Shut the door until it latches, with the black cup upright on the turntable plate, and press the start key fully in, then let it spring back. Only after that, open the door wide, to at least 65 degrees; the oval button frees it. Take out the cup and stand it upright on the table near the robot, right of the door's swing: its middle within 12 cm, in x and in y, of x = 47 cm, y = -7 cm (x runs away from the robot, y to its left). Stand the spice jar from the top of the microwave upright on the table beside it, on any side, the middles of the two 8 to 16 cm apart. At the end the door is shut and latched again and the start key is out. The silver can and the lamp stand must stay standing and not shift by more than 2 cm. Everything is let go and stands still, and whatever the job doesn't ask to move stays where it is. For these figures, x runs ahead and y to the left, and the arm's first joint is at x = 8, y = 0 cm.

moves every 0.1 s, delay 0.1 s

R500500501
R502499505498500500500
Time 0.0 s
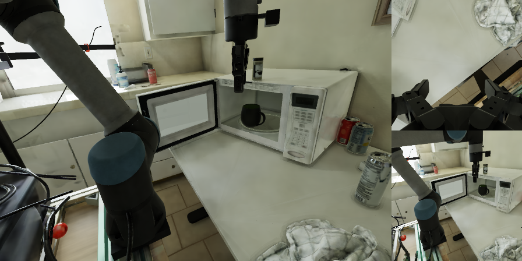C525 R526526371501600501470501405085

R504497511496500500500
R507496519494499500500
R508495526492499500500
R509495534491499499500
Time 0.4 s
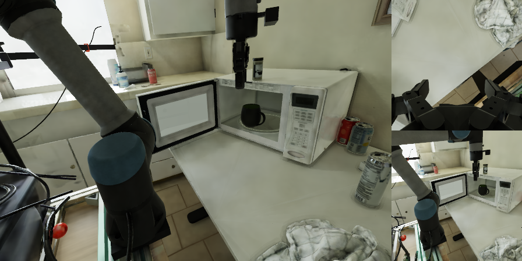C525 R528525376501600496470496405085

R509494542489499497500
R509495551489498495500
R506496561488498493500
R502497571488497491500
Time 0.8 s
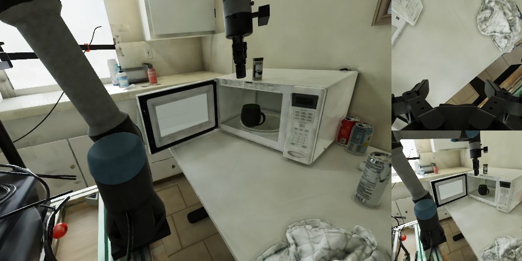C525 R531522392505598483472485405085

R495498581489497488500
R487500588491496486500
R477503594493496484500
R467505597495495482500
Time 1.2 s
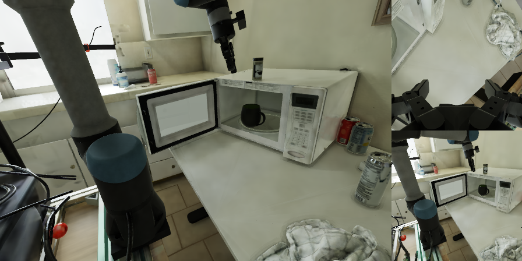C525 R529522422521593471472477407085

R456506599497495481500
R445508596500494481500
R435509592502494482500
R429511583505493483500
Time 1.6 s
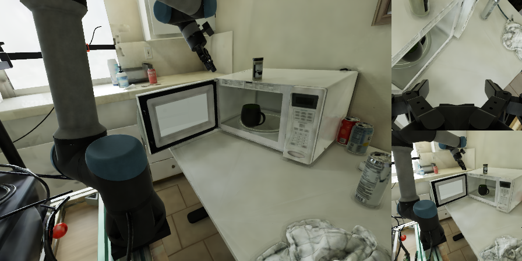C525 R513524458545584470473481405085

R426511574506493484500
R427511562507493486500
R432510551506494488500
R441509540506495490500
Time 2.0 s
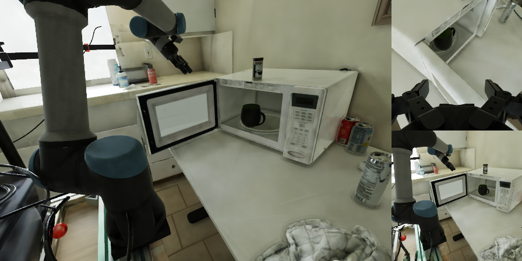C525 R486527484563576482479493402085

R455508528505496493500
R472505516503498496500
R488503506
R497502501
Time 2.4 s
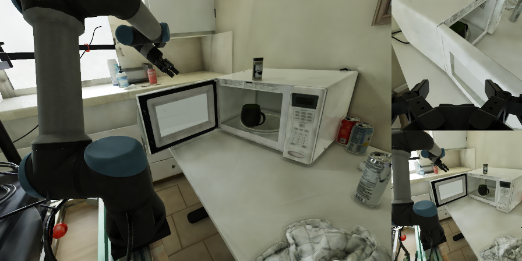C525 R472529494569571489483501401085

R499502500
hold
R499502499
hold
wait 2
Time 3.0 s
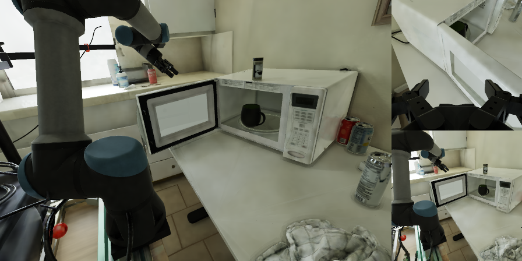C525 R471530494570571488483501401085

hold
R502506498500500502460
R504511497501500504460
R505515496501500505460
R505514495501501505460
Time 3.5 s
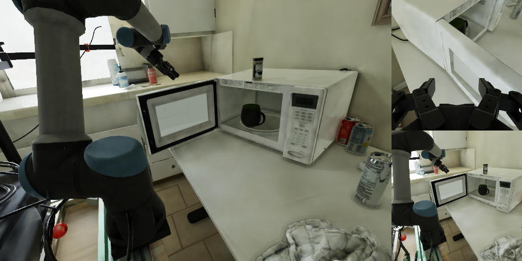C525 R472532494568573489483500401059

R505514495501501505460
R506513495501501506461
R506513495501500506476
R505509496501500504490
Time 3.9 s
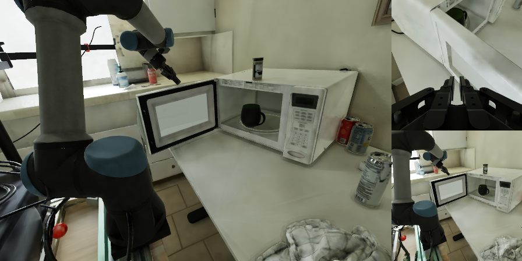C525 R473538492562577489482500402005

R507506493501500503500
R509503490501500503500
R511502487501499504500
R510502487501499504499
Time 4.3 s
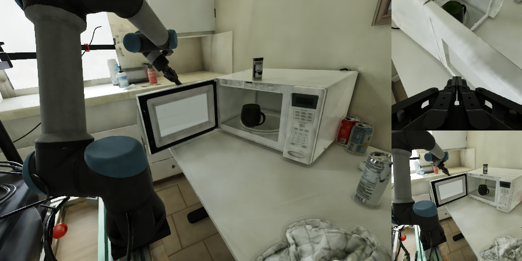C525 R475541489559580490483500402001

R510502487501499504499
R510503487501499503499
R510502487501499503499
R507501491
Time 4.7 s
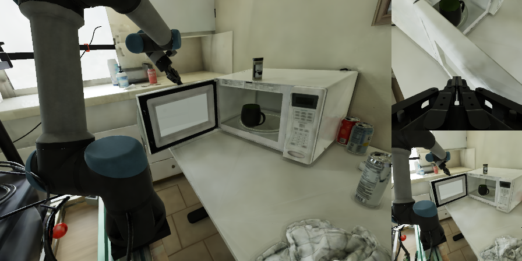C525 R479542485556583491484500401001

R508499492501497503499
R510499491501495503499
R513498488501493504499
R513498488501494503499
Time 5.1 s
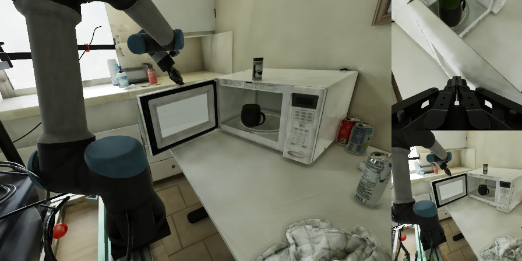C525 R482543481553585494489500401001

R512497488501494503499
R512498488501494503499
R508498492500496502499
R509498492500496502499
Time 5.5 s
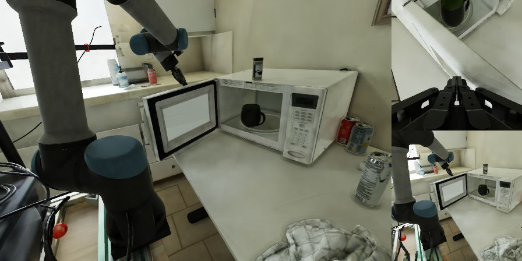C525 R486543477550587499496500400001

R510498491500495502499
R513498489500493503499
R513498489500493503499
R513498489500494504499
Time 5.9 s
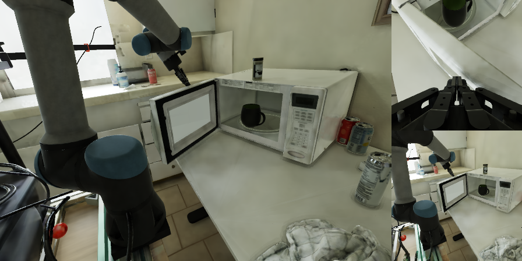C525 R489542474547588502504500400001

R512498489501494503499
R512498489501494503499
R513498489500494503499
R513498489500494503499
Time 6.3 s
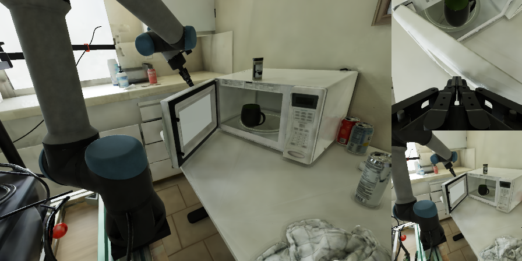C525 R493542470543590505511500401001

R513498489500494503499
R513499488500494503499
R513498489500494503499
R510499492500495502499
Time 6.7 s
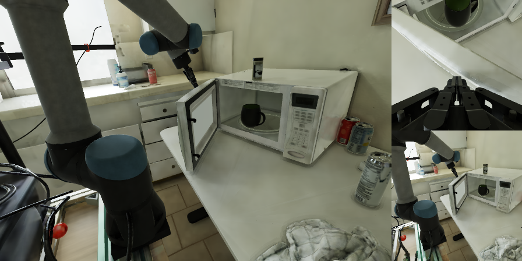C525 R498542466539592508519500402001

R510498492500496502499
R511499491500496502499
R513498489500495503499
R513498489499495502499
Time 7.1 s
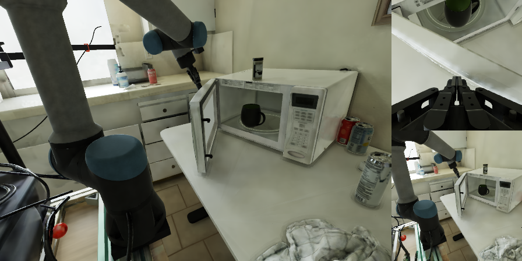C525 R501542463536593510525500403001

R514498490499495502499
R514499489499495502499
R514499489500494503499
R509499492500496502499
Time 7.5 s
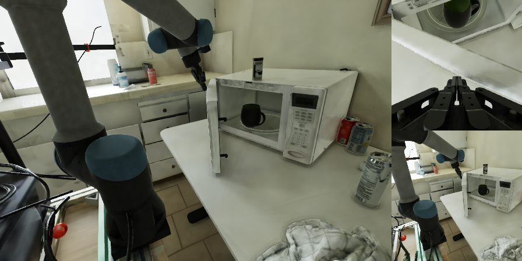C525 R506542459533594511531500405001

R510499493500496502499
R511499492500497502499
R514499490499496502499
R513499490499496502499
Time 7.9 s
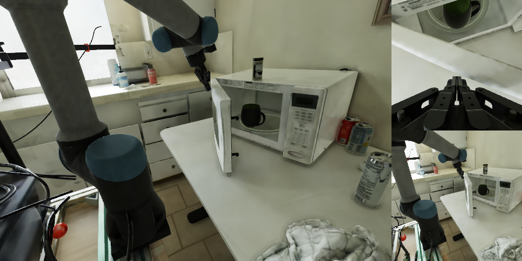C525 R510542456530595512536501407001

R514499490499496502499
R514498490500496502499
R514498490500496502499
R512499491500496501499
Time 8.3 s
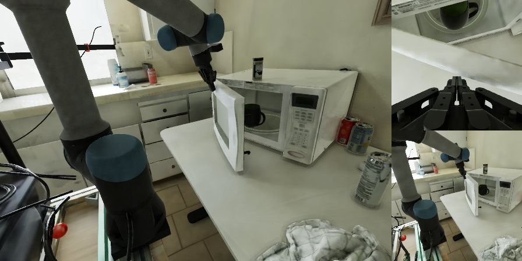C525 R515542453527596512541500409001

R513499491499496501499
R513499491499497501499
R515498491499497502499
R515498492500497502499
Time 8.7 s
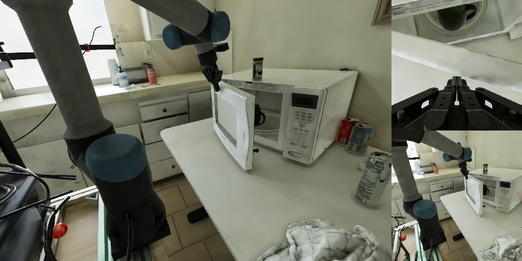C525 R519542450524596512545500411001

R515498492500496502499
R515498492500496501499
R515498492499496501499
R513498493
